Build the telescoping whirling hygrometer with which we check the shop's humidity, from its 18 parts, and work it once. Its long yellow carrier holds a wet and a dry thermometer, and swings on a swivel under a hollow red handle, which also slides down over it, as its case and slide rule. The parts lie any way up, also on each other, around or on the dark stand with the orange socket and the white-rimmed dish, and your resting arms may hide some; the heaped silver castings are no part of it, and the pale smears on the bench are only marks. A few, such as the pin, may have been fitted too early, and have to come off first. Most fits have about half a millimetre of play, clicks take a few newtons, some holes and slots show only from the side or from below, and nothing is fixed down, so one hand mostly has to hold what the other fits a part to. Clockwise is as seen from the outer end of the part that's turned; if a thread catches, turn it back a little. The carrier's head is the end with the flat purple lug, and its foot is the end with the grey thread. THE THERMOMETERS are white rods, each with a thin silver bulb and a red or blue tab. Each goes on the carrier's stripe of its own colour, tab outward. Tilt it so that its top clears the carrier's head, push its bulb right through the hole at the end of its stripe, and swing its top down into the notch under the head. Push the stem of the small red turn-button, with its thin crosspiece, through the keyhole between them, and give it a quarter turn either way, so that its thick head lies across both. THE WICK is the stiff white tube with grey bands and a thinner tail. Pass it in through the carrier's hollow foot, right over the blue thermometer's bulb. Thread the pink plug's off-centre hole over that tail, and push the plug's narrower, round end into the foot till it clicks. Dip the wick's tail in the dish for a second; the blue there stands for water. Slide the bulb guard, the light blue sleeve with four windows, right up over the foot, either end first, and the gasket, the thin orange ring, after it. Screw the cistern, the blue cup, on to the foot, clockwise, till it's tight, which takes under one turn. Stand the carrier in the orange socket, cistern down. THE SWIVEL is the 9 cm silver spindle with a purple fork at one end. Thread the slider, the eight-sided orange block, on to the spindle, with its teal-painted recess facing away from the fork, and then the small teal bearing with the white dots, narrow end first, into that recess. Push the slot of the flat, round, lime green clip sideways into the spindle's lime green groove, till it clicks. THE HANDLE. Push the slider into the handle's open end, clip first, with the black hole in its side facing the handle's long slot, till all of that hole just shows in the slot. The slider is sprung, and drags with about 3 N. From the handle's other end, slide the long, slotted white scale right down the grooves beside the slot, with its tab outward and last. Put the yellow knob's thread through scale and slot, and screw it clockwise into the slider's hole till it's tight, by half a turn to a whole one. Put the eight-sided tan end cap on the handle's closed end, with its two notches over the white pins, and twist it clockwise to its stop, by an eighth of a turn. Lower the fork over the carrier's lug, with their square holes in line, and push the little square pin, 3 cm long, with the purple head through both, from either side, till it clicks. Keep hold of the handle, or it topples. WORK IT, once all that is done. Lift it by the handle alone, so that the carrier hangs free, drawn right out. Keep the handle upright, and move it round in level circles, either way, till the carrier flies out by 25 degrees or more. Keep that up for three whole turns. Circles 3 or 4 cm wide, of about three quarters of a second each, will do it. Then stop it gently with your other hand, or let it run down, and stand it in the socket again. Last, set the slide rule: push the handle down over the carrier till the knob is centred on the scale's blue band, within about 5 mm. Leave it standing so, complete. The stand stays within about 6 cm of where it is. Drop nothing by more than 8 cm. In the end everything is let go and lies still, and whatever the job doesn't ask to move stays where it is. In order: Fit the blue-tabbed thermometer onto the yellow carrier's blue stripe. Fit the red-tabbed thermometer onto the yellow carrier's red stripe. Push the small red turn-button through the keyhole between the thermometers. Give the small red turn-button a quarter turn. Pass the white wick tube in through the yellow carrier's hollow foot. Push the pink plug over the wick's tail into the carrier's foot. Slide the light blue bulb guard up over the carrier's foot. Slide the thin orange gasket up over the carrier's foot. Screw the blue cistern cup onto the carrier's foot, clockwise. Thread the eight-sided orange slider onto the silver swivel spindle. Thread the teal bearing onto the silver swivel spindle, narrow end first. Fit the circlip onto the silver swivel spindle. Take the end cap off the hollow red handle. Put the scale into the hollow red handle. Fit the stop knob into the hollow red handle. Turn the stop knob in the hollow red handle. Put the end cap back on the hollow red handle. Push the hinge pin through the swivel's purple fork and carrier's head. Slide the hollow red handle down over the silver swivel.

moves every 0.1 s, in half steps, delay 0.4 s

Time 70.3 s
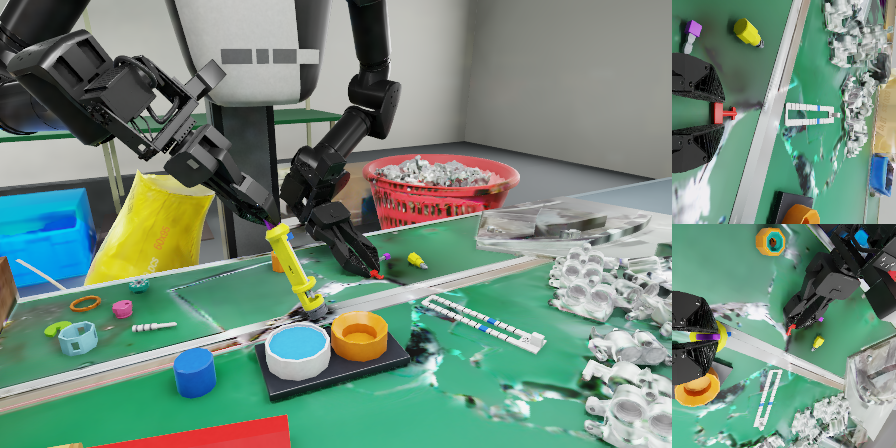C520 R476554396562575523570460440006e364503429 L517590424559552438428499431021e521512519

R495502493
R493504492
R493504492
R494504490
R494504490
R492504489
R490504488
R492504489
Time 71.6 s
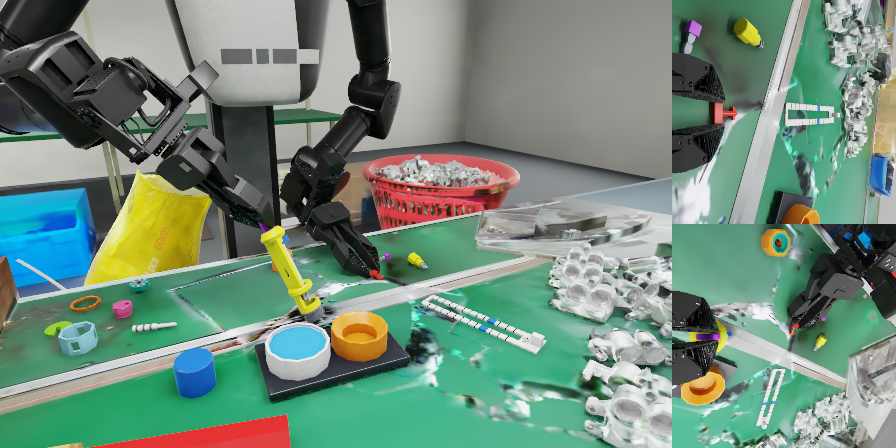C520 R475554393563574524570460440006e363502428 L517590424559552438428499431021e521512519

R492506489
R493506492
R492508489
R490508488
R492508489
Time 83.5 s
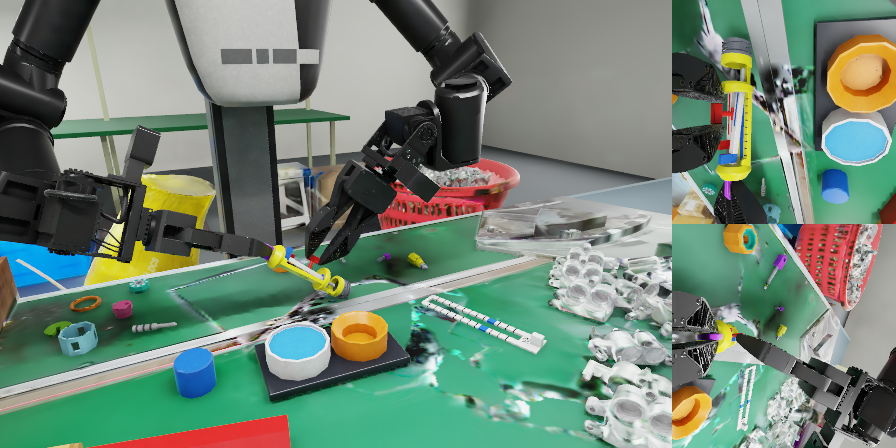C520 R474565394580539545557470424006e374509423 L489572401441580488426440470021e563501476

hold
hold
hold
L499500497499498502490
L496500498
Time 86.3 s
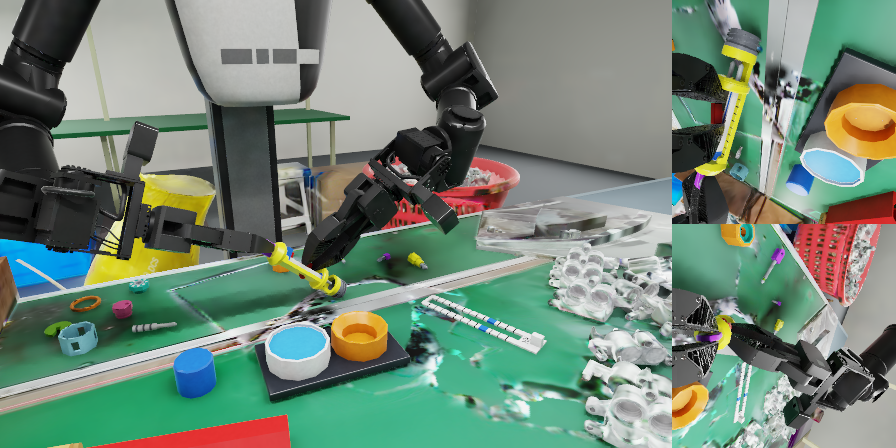C520 R475562392582537543555467423010e374509423 L487573398427563474464432436021e560504487

R483532525504496509487 L513518497519464521490
R482532522504496509487 L500500500500500500490
R480536526504494511486 L500500500500500500490
R482534522504496511486 L506496483
R482534522504496511486 L506494483
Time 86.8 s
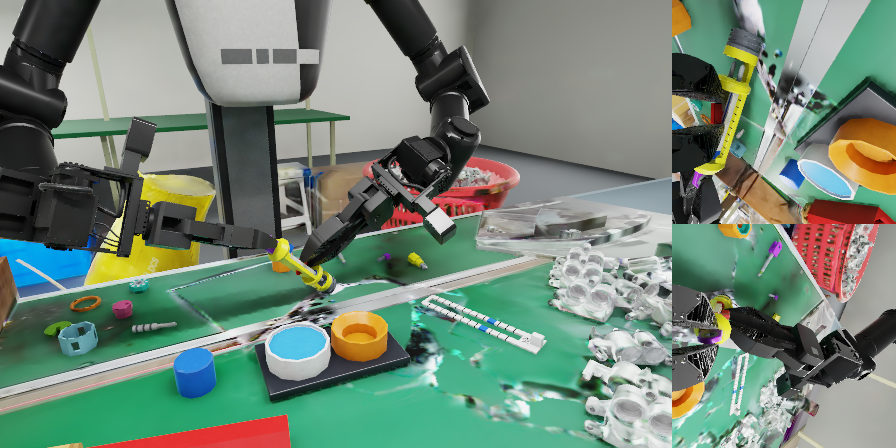C520 R476560390584536542553465423015e374509422 L485573400423554466488435425021e558505492

R482534522504496511490 L506496483
R484534523504496511490 L506494483
R484534523504496511490 L506494483
R484534523504496511490 L506494483
R484534523504496511490 L505494485
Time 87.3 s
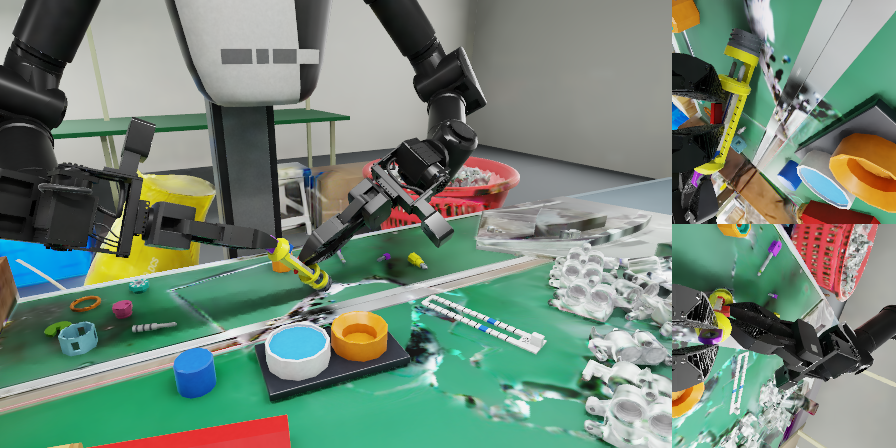C520 R476560390583536542554466423015e374509422 L485573401423554467487436424021e558505493

R482534522502496510490 L505494485
R482534522502496510490 L505494485
R484534523504496511490 L505494485
R484534523504496511490 L506494483
R482534522504494511490 L505494485
R482534522504494511490 L505494485
R484534523504496511490 L505494485
R484532523504496511490 L505494485
R483532525504496511490 L505494485
R483534525503496508490 L505494485
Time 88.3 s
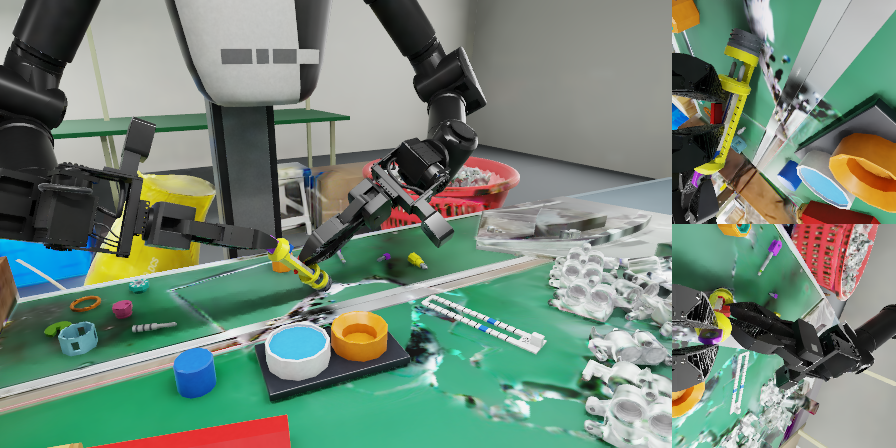C520 R476560390583536542554466423015e374509422 L485573401423554468487436424021e558505493

R483534525503496508490 L505494485
R484534523504496511490 L506494483
R484532523504496511490 L506494483
R484532523504494511490 L505494485
R484532523504494511490 L505494485
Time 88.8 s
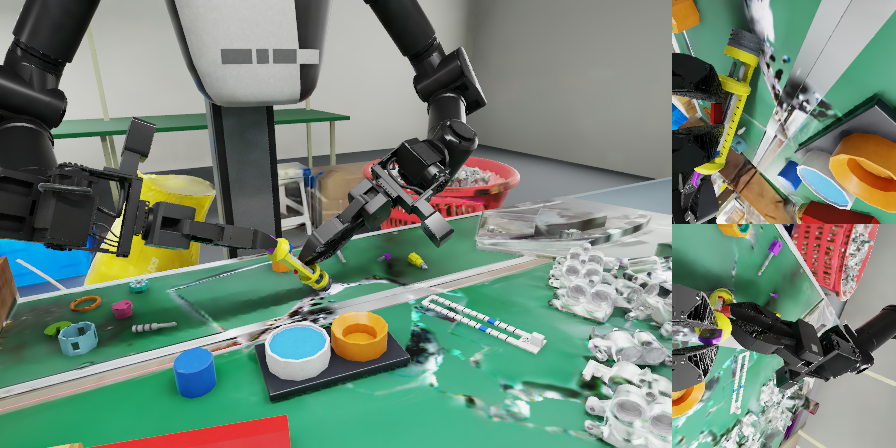C520 R476560390584536542553465423015e374509422 L485573401423555468487436424021e558505493

R484532523504494511490 L505494485
R484532523504496511490 L505494485
R484532523504496509490 L505494485
R483532525503496508490 L505494485
R484532523504496509490 L505494485
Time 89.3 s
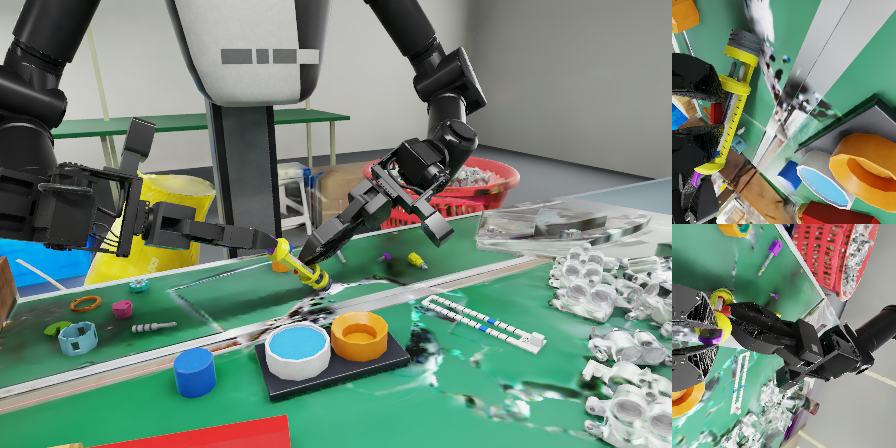C520 R476560390583536542554466423015e374509422 L485573401423555468487436424021e558505493

R484532523504496511490 L506494483
R484532523504494511490 L506494483
R484532523504494511490 L505494485
R484532523503494508490 L505494485
R484532523503496508490 L505494485
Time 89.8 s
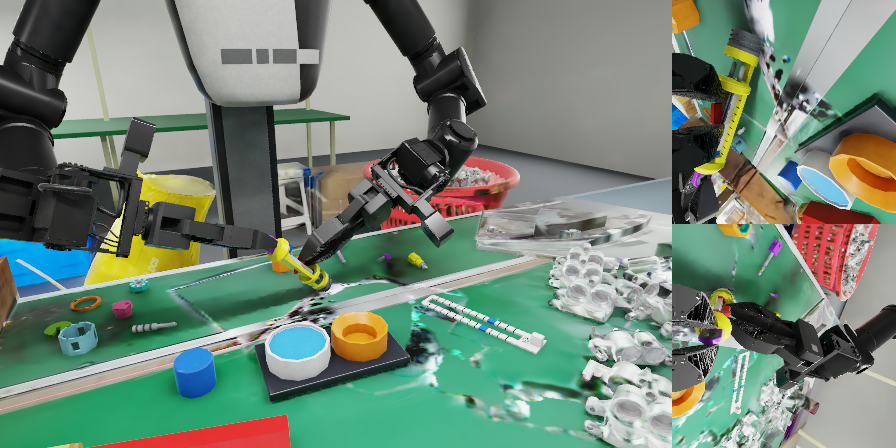C520 R476560390583536542554466423014e374509422 L485573401423555468487436424021e558505493

R484532523504496511490 L506494483
R484532523504496511490 L506494483
R484532523504496511490 L505494485
R484532523504496509490 L505494485
R484532523504496509490 L505494485
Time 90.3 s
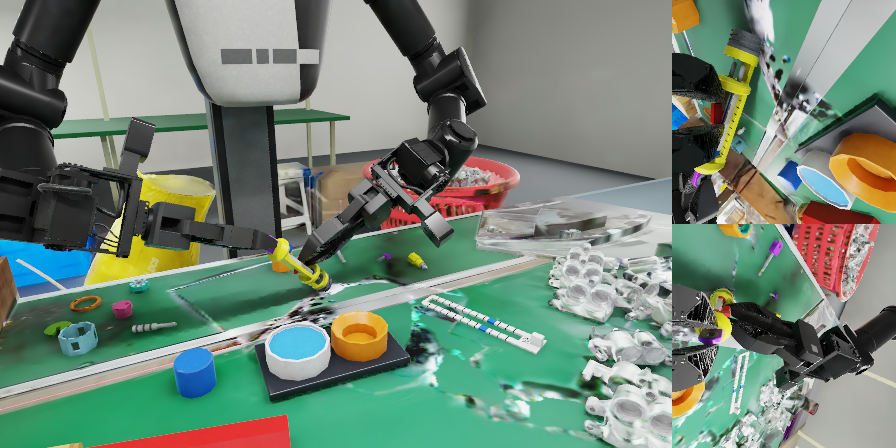C520 R476560390583536542554466423014e374509422 L485573401423555468487436424021e558505493

R488524519503496508490 L505494485493502496490
R493516514502496505490 L505492487489510495490
R491516513502496505490 L505492487491508496490
R496508509 L503492486491506496490
R497502505 L502492487491508496490
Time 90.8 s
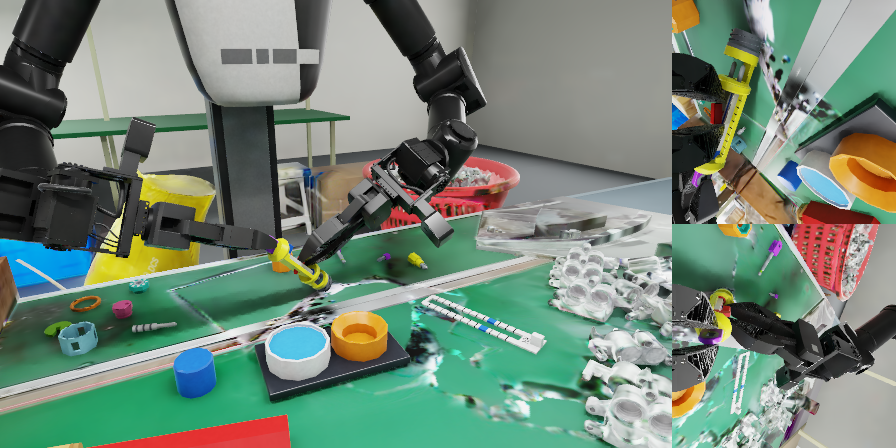C520 R476560390583536542554466423014e374509422 L485573401423555468486436425021e558505493

R501496503501498503490 L500490487491508496490
L499492488494504499490
R499498502 L496490491489512495490
R499498502501500503490 L496490491484522487490
R500496500 L498490490481526484490
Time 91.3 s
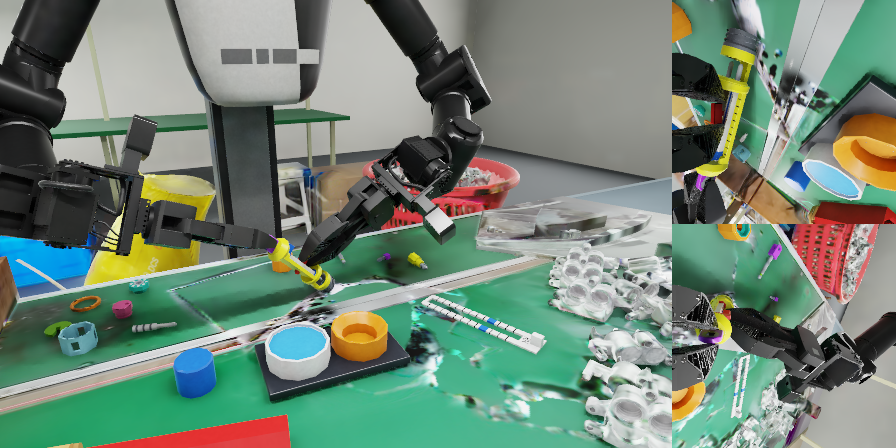C520 R476560391582537544556468423013e374508422 L486573400423558471475432431021e559505489

R501494498501498503491 L494488495482526487490
R502496496501500503492 L493490496488522489490
R503496495500502500493 L494490495491516491490
R503496495498502499493 L494490495492512494490
R501496494 L493492496494512495490
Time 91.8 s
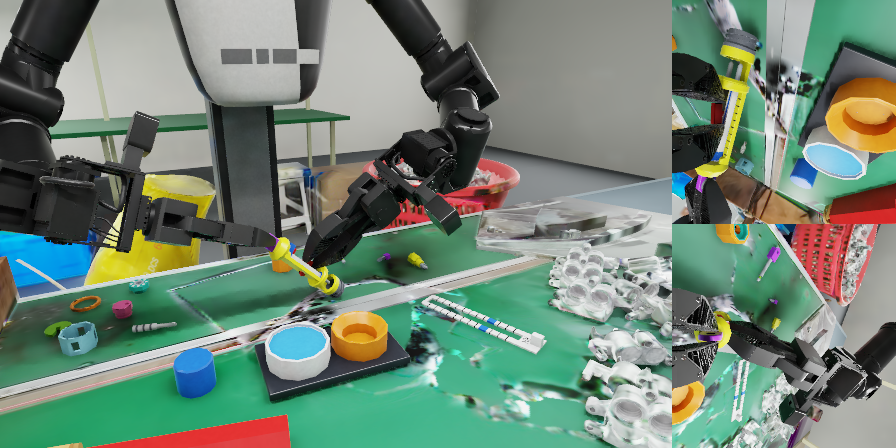C520 R475560392581539545557470424009e373508422 L487572398426563476458429444021e560504484

R501496494 L494492495494512495490
R501498494 L496492496494510495490
L495494497496508496490
L494494499496510496490
L496494498494510495490
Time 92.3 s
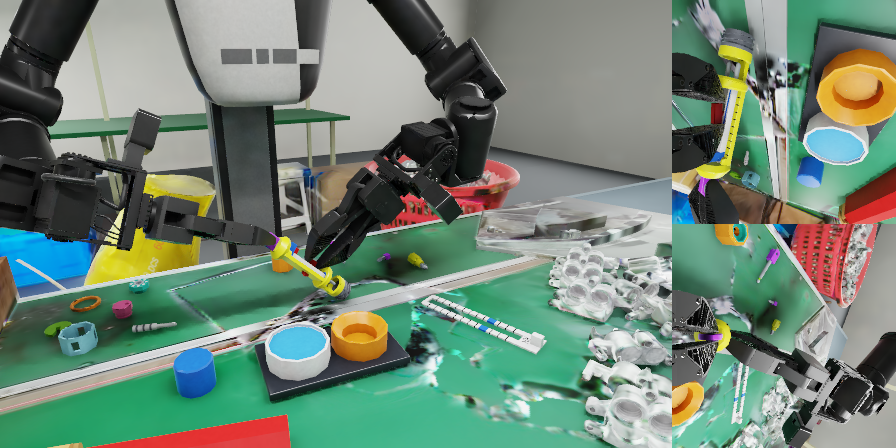C520 R476559391580539545557470424007e373508422 L489571396430569480444430456021e561503479

L497494496494510495490
L497494496494510495490
L499494493495508493490
L501494494495508493490
R498502504 L502494492495508493490
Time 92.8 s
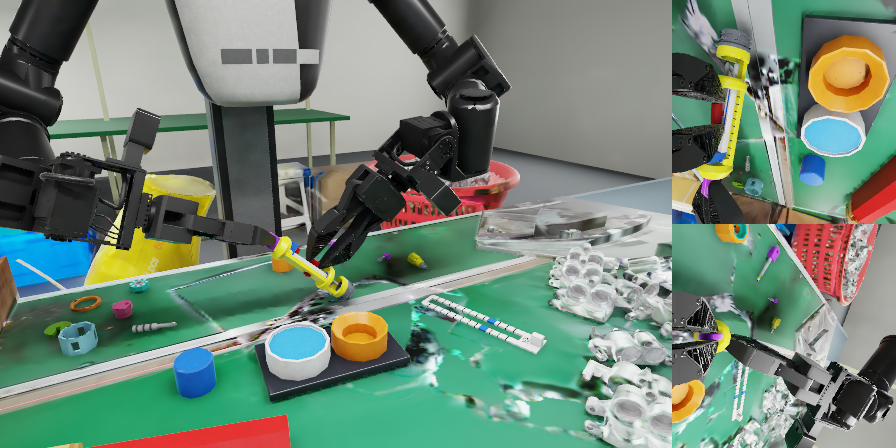C520 R476559391581539544557469423006e373508422 L489571395433572482437432463021e562502476

R498502504 L503494490495508493490
R498502504 L503494490496506496490
R498504504 L502494492
R497504505 L502496492
R498504504 L502496492
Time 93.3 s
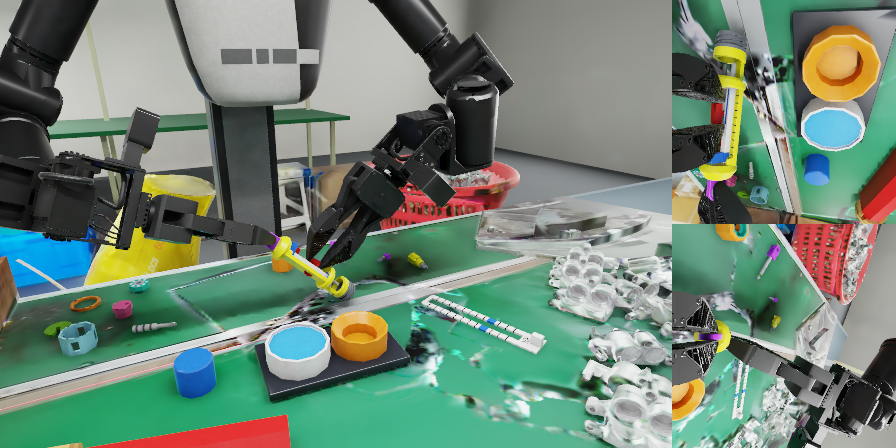C520 R476559390581539544556469423006e373508422 L490570394436575484430435471021e562501473

R498504504 L502496492
R498502504 L502496492
R498502504 L502496492
R498502504 L502496492
R498502504 L503498490497500505490
R498502504 L504502488496504512490
L505500487496502507490
L505498487
L504498488
L504498488
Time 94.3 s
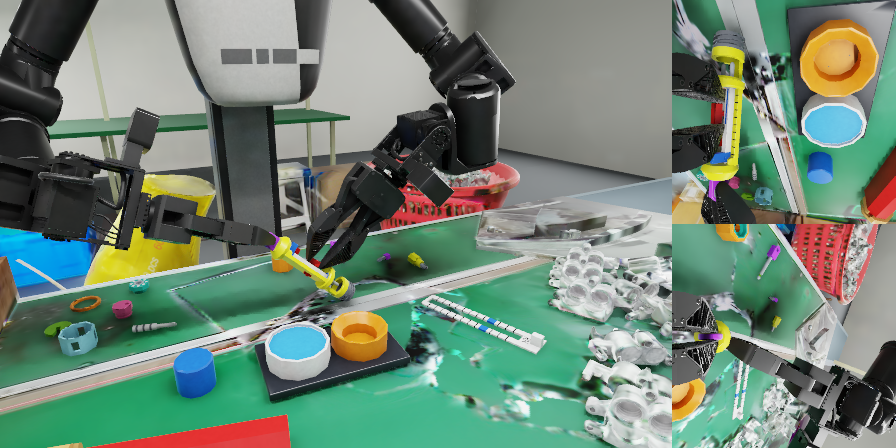C520 R476559391581539544556469423006e373508422 L490571394433573485431432475021e562501471

L505498489
L504496491
L504496491
L504496491
L504496491
L503498495
L504500497
L504500497496504496490
L504498497490512488490
L503498495487518482490
L503498495486520479490
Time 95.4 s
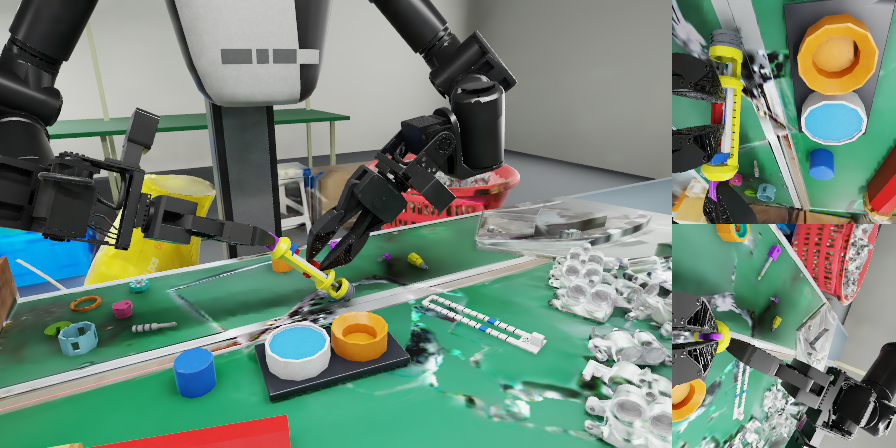C520 R476559391581539544556470423006e373508422 L489571394433573485431432476021e562501470

L503498495485522477490
L502498496483524476490
L502498496481524475490
L502500496481524475490
L502500496483524476490
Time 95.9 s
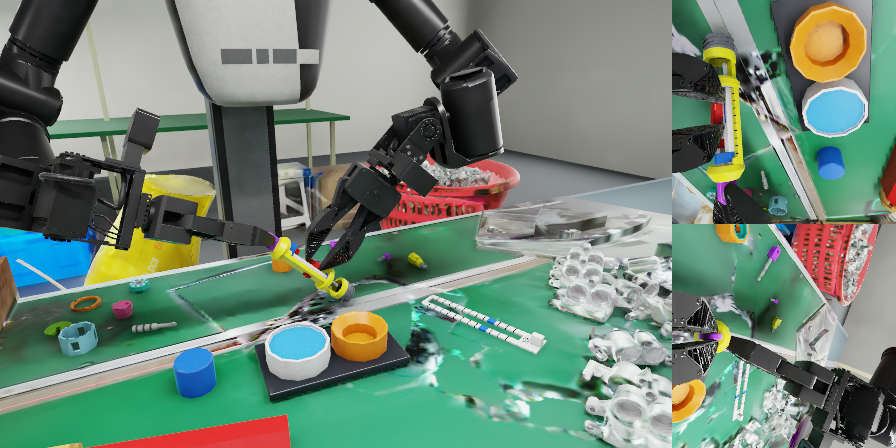C520 R476559391581539544557470423006e373508422 L489571394442580487420441494021e562500467

L504500497483524476490
L504500497483524476490
L504500497481524475490
L504500497482524473490
L504500497482524473490
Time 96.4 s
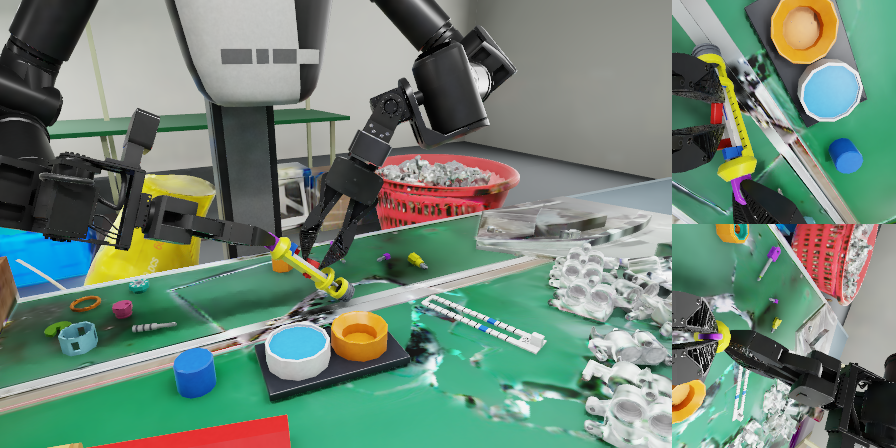C520 R476559391581539544557470423006e373508422 L489571394457589485411460521021e561499463

L504502496481526475490
L500500500500500500490
R504496497 L500500500500500500490
R504498496 L504500497496504496490
R504498497 L501500498496504496490
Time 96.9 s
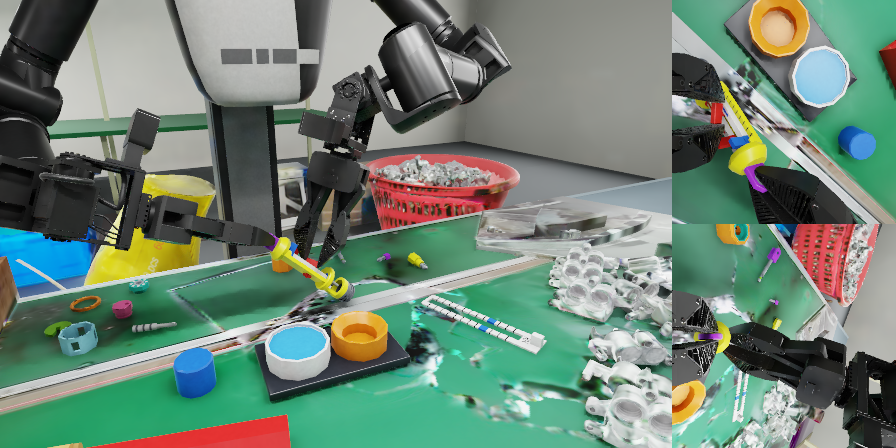C520 R475559391580540545557470424007e373508422 L489570394472594479412484545021e559498459

R503498499
hold
hold
L500502500507490508490
L500502500515480519490
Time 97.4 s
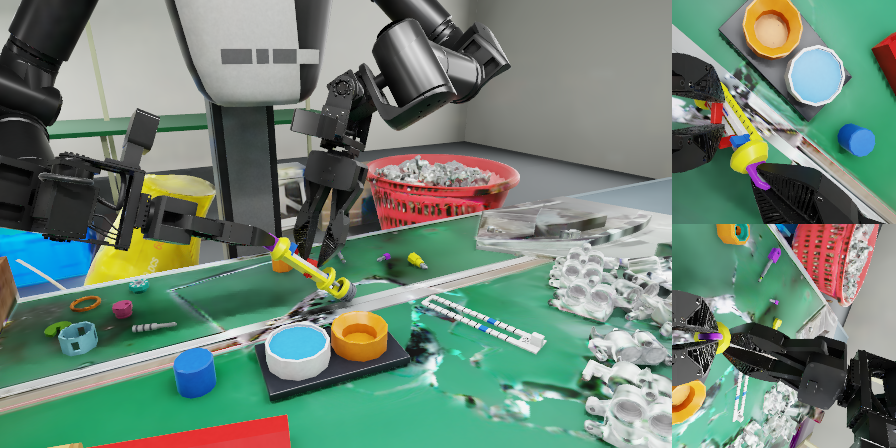C520 R475559391581539544557470424007e373508422 L489570393472594478412484545021e559498458

L503502499511484514514
L504500497502492505500
hold
L502504505502500501494
L500502504502502501491
L502502505502500501493
hold
